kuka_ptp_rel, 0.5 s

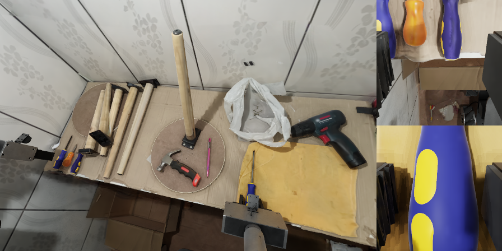R joints 144 -95 -85 -77 0 103 22, 514 -177 20, 40 1 -92, 1 -100 -1, 45. L joints 28 56 -84 -70 -47 121 -23, 516 530 162, 9 0 -100, 0 -100 0, 50. Camera 492 -126 681, 35 28 -90, 21 -95 -21

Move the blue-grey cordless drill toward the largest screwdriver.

R: PTP_REL {A1 4.71, A2 2.54, A3 2.00, A4 -3.67, A5 1.31, A6 7.35, A7 -2.88}
R: GRIP(44.0)
L: GRIP(49.9)
